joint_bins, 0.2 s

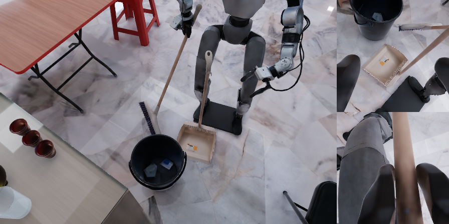R joints 26 -27 -18 -14 98 70 -56, 66 -230 691, 1 9 -100, -53 -84 -8, 19. L joints -31 25 -20 68 -13 -8 -50, 299 126 670, 38 -64 -66, -70 -67 24, 68. Camera 1008 53 1501, -48 -22 -85, -35 93 -4

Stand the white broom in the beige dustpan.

127 129 127 129 129 130 125 0 128 128 128 128 128 128 128 254
